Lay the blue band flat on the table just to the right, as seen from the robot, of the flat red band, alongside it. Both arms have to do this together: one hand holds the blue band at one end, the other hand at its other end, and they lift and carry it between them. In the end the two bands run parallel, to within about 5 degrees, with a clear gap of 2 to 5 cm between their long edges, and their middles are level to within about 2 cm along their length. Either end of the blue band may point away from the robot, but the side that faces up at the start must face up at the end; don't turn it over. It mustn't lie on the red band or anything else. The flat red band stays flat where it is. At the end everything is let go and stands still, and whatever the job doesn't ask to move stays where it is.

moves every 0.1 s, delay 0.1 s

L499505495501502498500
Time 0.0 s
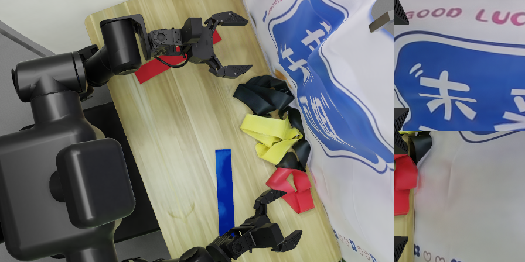C588 R564794205576556532538501407108e452789157 L534764314596525508508498400108e406794295

L498511489502504496500
L495524481503507496500
L494530475505509495500e447483518
L494529478504508497500e457483524
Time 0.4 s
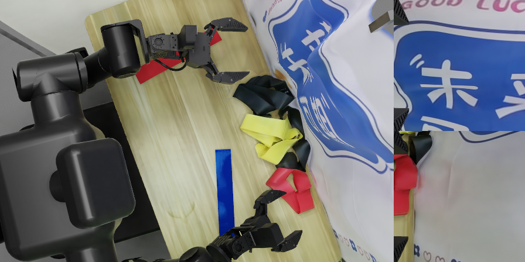C588 R564794205576556532538501407108e452789157 L533766308599516502501502400108e395792295

L494531478505507499500
L495527474508507497500
L494530469508508498500e482488515
L496522479505506499500e490491515
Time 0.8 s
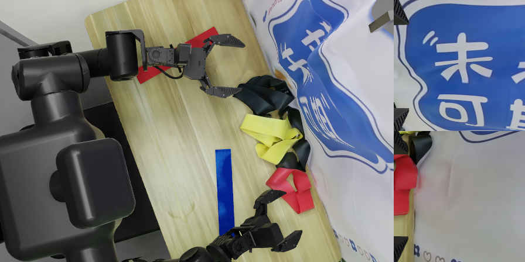C588 R564794205576556532538501407108e452789157 L531776299599511493492512401108e383786301

L497520480506505501500
L496521475509506501500
L495524469510507501500
L497517480506504500500
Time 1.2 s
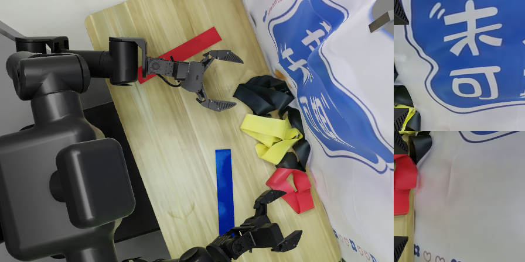C588 R564794205576556532538501407108e452789157 L529784289598512486483523404108e381784307

L497515479507504502500
L496519474511505504500
L497517472510506504500
L497516471510506506500
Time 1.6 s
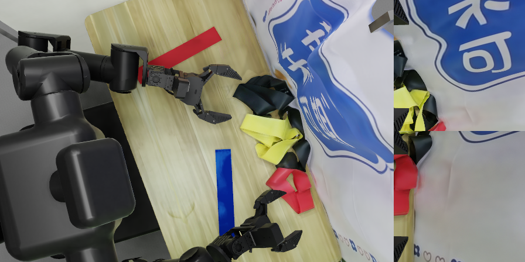C588 R564794205576556532538501407108e452789157 L528792280597518481476535409108e381783310

L496517469512507508500
L497509476508506506500
L497508477507507507500
L496513473510508510500
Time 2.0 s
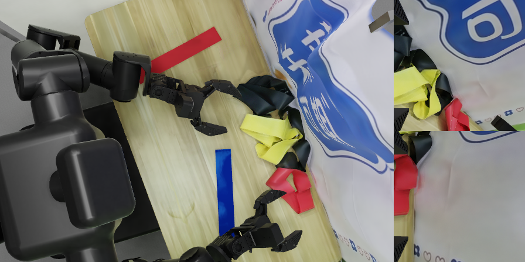C588 R564794205576556532538501407108e452789157 L526799270592531477465544417108e386784313

L496511471511510512500
L495509471510510512500
L497506475509510512500
L496506475508512513500
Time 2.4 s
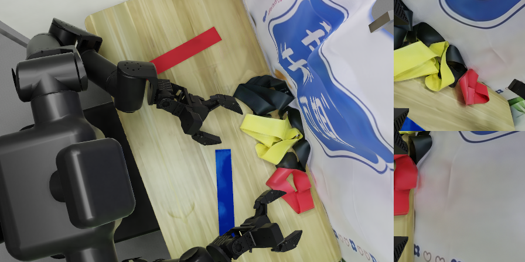C588 R564794205576556532538501407108e452789157 L523806260581552472446547430108e400786318

L497504480507512512500
L497504482507512512500
L497506485507512513500
L497505487507512512500
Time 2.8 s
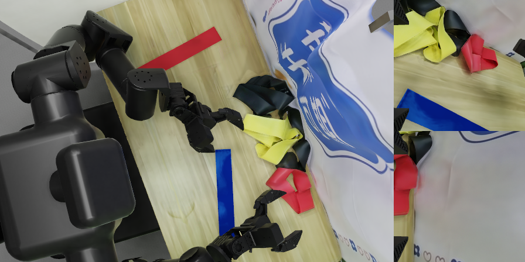C588 R564794205576556532538501407108e452789157 L520810251563570465426540446108e421785323

L497505489506512512500
L496505490505513513500
L497504491504513513500
L498503493504512512500
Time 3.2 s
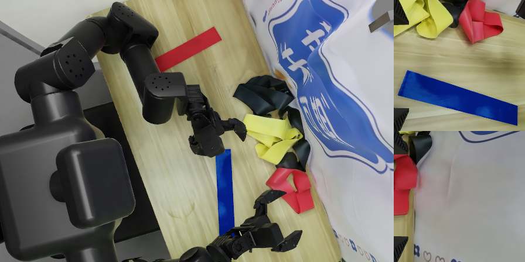C588 R564794205576556532538501407108e452789157 L517813246540583461411527464108e439778326

L501501496503507506500
L500501497502507506500e514494497
L495504495501510509500e514494497
L499503496502508507500
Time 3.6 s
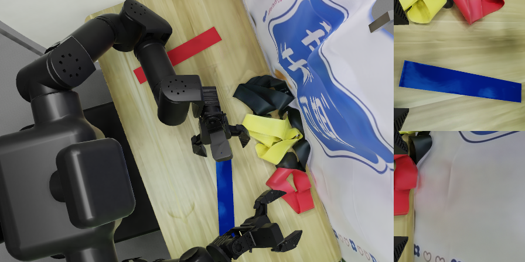C588 R564794205576556532538501407108e452789157 L515814244524588460404515478108e449773326

L498502497502508507500
L496502495501511508500
L499502498501508506500
L500502499501505505500
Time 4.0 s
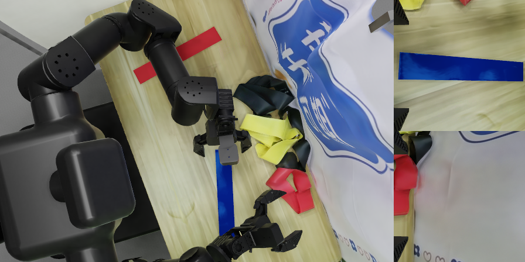C588 R564794205576556532538501407108e452789157 L513815242508591459401505491108e455769326

L497501498501505505500
L499500499501503502500
hold
hold
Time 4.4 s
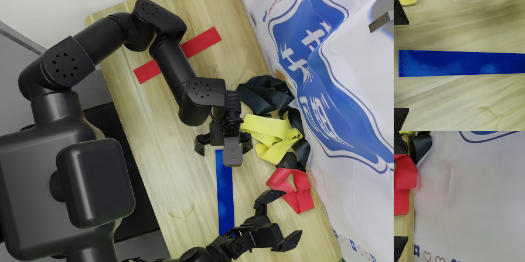C588 R564794205576556532538501407108e452789157 L512815242502592460400500496108e458768325

hold
hold
L502508494500500500478
L504515489500499500478
L501513492500499501481
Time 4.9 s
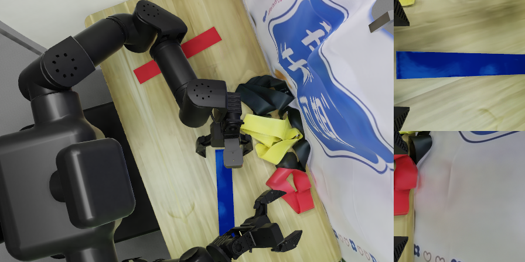C588 R564794205576556532538501407108e452789157 L513817240502592460400501496100e458768324

L500511493501500501470
L502512493501500500477
L501512493500500500484
L500508496500499500494
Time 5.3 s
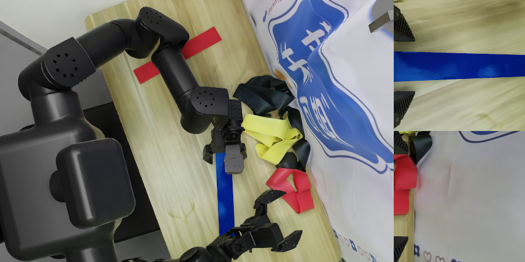C588 R564794205576556532538501407108e452789157 L514821237502592461400500496069e459770321

L499507497
L500508497
L499509497
L499508498
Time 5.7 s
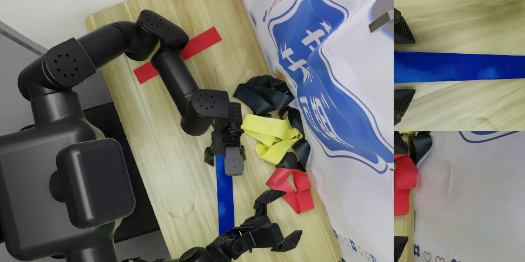C588 R564794205576556532538501407108e452789157 L514824236503592461400501495066e458771319

L499507498
L499507498
L499505498500500501460
L499503499500500501460
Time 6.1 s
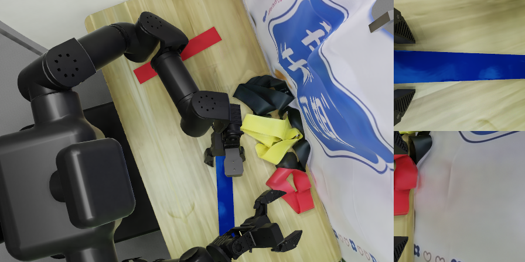C588 R564794205576556532538501407108e452789157 L514826235502592461400501495062e458772318

L499501500500500500460
L499502501500500500460
L499502501500500500460
L499502501500500500460
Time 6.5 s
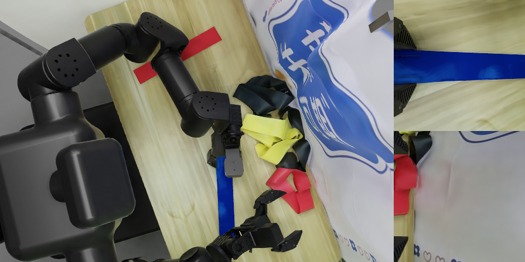C588 R564794205576556532538501407108e452789157 L514826235502592461400501495048e458772318

L499502501
L499502501
L499502501
L499502501
L499502501
L499502501
L499502501
L499502501
L499502501
L499502501
L499502501
L499502501
L499502501
L499501503500502501490
L499500506500504501490
L499500510501505501490
L500500511501505500490
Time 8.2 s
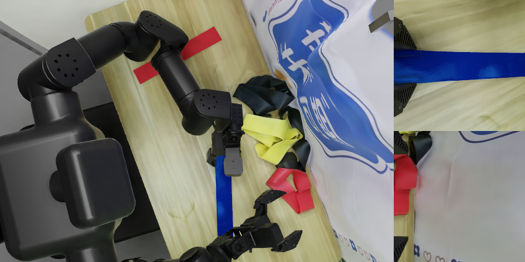C588 R564794205576556532538501407108e452789157 L514826236500592460400500500048e458772319

L500500510500505500490
L500500508500503500490
L501500508501503500490
L501500509501504500490
